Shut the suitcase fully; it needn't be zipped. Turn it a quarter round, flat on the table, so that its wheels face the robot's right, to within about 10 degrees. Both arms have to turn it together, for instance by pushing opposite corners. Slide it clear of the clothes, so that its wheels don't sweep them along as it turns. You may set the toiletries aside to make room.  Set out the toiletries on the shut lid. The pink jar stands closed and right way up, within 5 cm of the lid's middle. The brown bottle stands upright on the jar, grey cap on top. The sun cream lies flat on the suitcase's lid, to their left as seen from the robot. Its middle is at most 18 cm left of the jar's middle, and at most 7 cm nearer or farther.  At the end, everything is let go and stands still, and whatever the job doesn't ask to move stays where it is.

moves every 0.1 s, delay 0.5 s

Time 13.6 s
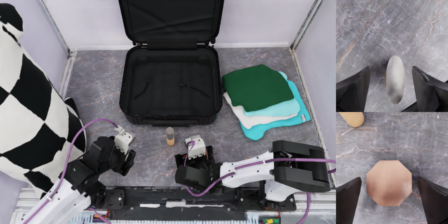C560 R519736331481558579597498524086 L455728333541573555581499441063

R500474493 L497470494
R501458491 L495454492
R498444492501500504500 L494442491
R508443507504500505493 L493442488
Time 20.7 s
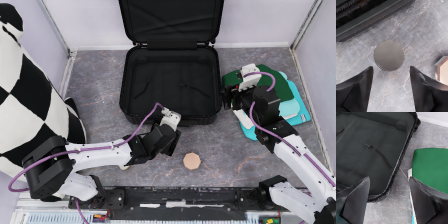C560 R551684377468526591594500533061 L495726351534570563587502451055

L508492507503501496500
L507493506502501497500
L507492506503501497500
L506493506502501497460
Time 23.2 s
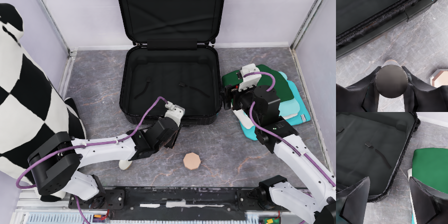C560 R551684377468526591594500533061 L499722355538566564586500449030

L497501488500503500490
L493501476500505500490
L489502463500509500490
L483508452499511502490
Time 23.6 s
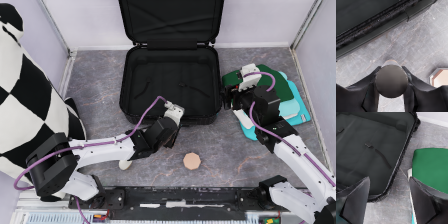C560 R551684377468526591594500533061 L498721355538566564586500449030

L480516454498510504490
L479521454498510506490
L478524454498510506490
L479524463498507506490
L481529476498503506490
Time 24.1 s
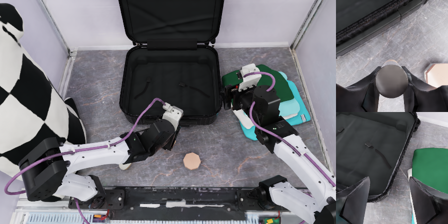C560 R551684377468526591594500533061 L498717350544563564584498445030

L484534488499499505490
L486533494499498506490
L489527497500498504490
L494516499
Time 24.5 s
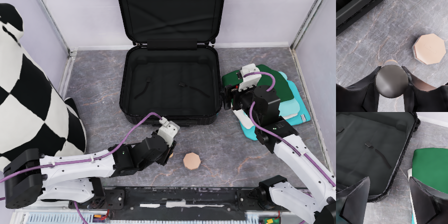C560 R551684377468526591594500533061 L496717336552563557575498434030

L496512500
L495513499
L494513499500498502490
L494512499500498502536
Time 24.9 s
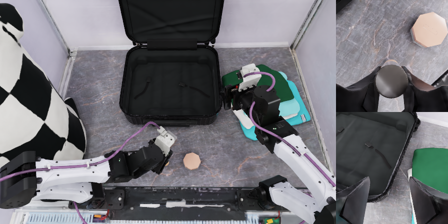C560 R551684377468526591594500533061 L492723332552566555573499432030

L496508500500498502536
L498503501500499501533
L498503500
L497504499
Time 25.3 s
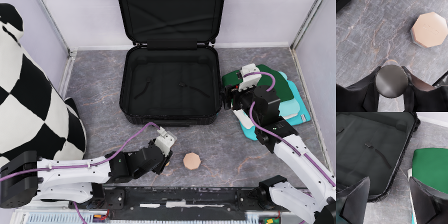C560 R551684377468526591594500533061 L492724331552565555573499432030

L497504498
L497504498
R500496514503502500500 L495490496
R499493529506504501500 L493476494
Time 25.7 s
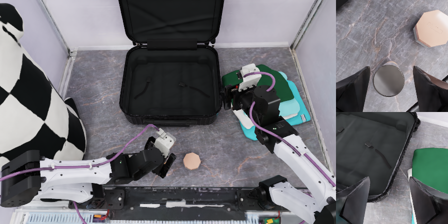C560 R551684377468526591594500533061 L492725332551565557575500433064

R499492529506504501500 L494475494
R500483536510505502500 L498464495
R501470540514506503500 L498463496
R501461550518507504500 L495462495
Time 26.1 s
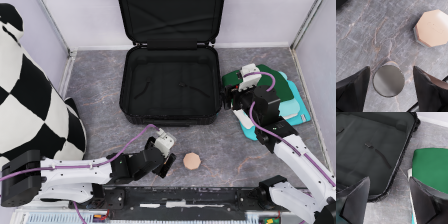C560 R551684377468526591594500533061 L492725332551565557575500433064

R501466539514506503500 L495469496
R502468539514506503500 L494468496
R502466540515507503500 L492468496
R501464548517508503500 L492462495
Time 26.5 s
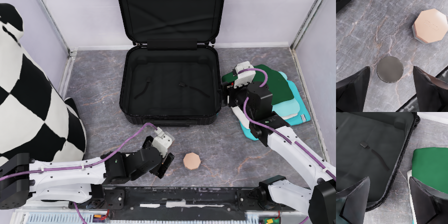C560 R550688386471526592595500530061 L490719330550566556574500433064

R502471537513506502500 L495466497
R503472537513506502500 L494467507502498499490
R504468539514507502500 L492469516503497499490
R503464548516508503500 L493463524504496499492
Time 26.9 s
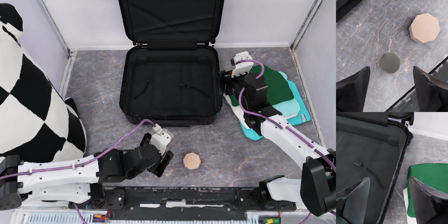C560 R550685396474518595597499526061 L489712329550566556574500433064

R503472536513506502500 L496466520504498498500
R504474535512506502500 L498466523505499498486
R504471536513507502500 L499469526505500499486
R503467545515508502500 L498466534506499498490
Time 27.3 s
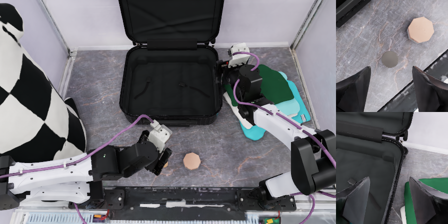C560 R549682407479510597598498521061 L489704329550566556575500433059

R504474535512506502500 L501469526505501498500
R505478534511506502500 L504468526506502497486
R505475536512507502500 L506464528506503496486
R504469545514508502500 L506458536508501494490
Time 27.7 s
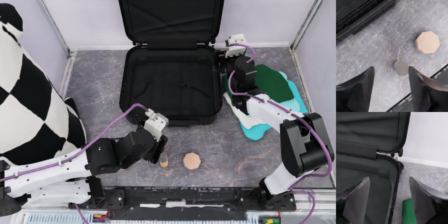C560 R548679419484502599599498516061 L487697336547562562579500439046

R504476535511506502500 L507462529507502494500
R504480533510506501500 L509461528508502494489
R505479534510507501500 L509460530508502494489
R504473542513508502500 L507456538509501494491
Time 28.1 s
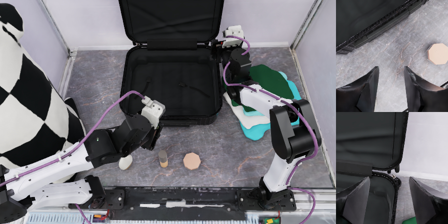C560 R547676430489493599599498511061 L484692345543561566582503443033

R505479532510506501500 L506461531509501494500
R506485526508506501500 L507460530509502494493
R507485522507505501500 L507458530509502494493
R506479526509505501500 L506453538510501493495
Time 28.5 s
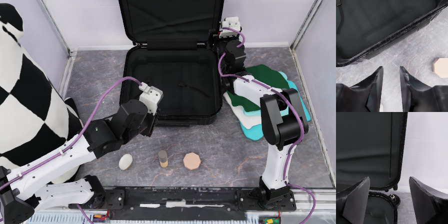C560 R547672441494485599600498505061 L484686354541558570585504447021

R505483521507504501500 L506458531509501494500
R505490512504503500500 L506459530510501494500
R505494505 L506458531510501495500
R505492502 L505453539511500494500
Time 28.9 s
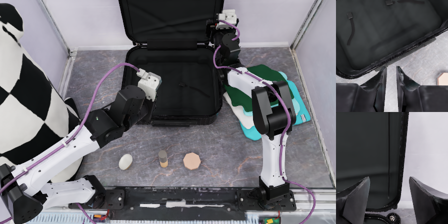C560 R546669452500476597600499500061 L483679365539554575587504451009

R505491502 L504458532510501494500
R504491502 L505458531510501494492
R504492502 L504457531510501495492
R503495502 L504451538511500494500
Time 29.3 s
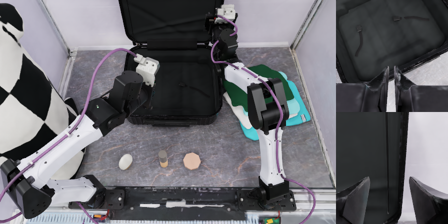C560 R546667457502472596600500497061 L483673373538550578589503455009

L504457531510501495500
R500502501 L503458530510501495500
R499503500 L503457530511501496500
R499503500 L502452537512500495500
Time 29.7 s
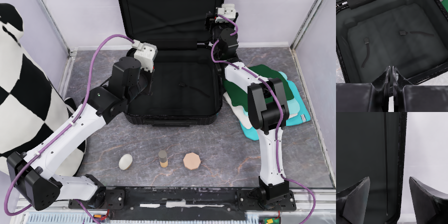C560 R547665458503470595600500497061 L482666384535545582591503459000

R499502500 L502458530510500496500
L502458530510500496500
R499502500 L502459528510500496500
L501458529510500496500
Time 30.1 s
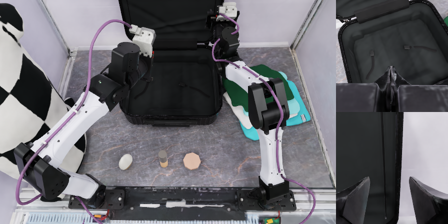C560 R548664458504470595600500496061 L482660393533540585593502463000

L499462527509500497500
L500467519508501498500
L500469515508502498500
L500472511507502498500
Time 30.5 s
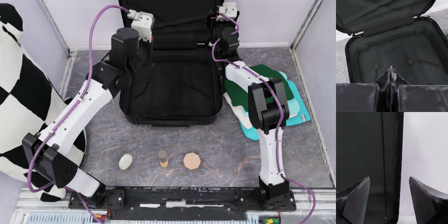C560 R548665458504470595600500496061 L482653403531535589594501467000

L500472511507502498500
L500473511507502498500
L501474510506502499500
L501475509506502499500
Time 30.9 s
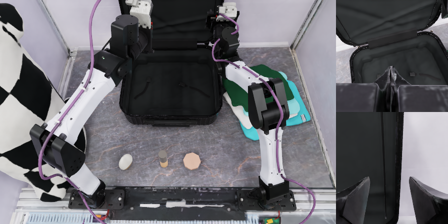C560 R548665458504470595600500496061 L482647410529530591595500470000

L500475509506502499500
L499478507505502499500
L498480505505502500500
L499482502504502500500
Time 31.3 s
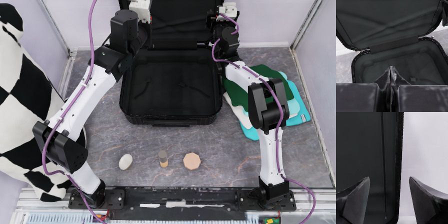C560 R548665458504470595600500496061 L482645414528528592596500471000

L500483500504503500500
L500483500504503500500
L500484500504503500500
L500484500504503500500
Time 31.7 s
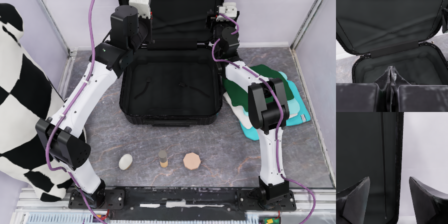C560 R548665458504470595600500496061 L482642416527526593596499472000

L500485500504503500500
L500490499502502500500
L501496499
hold
hold
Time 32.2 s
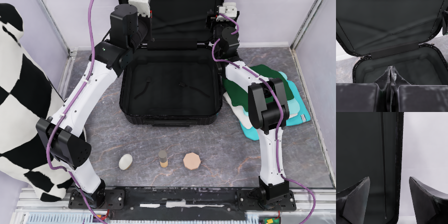C560 R548665458504470595600500496061 L482640417528524593596500472000

L500502500
L500502500
L500502500
hold
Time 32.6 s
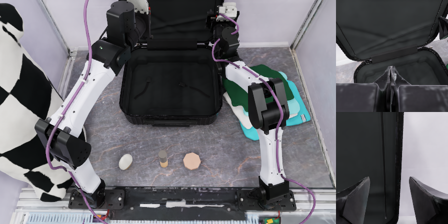C560 R548665458504470595600500496061 L482637417529522593595500470000

hold
hold
hold
hold
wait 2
